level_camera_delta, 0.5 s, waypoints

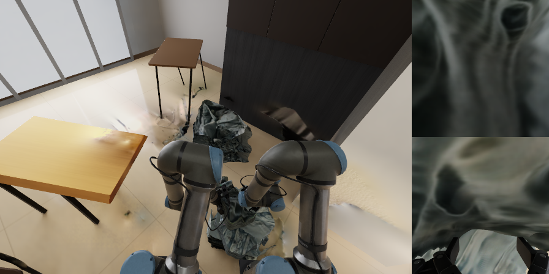R 284 1115 497, -35 94 -5, -50 -14 86, 88. L 139 1118 491, 44 90 9, 21 -1 -98, 88. Camera 1515, 2 72 70, 100 -3 0

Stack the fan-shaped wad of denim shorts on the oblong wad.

R526517492500500501500 L532513495501501499500
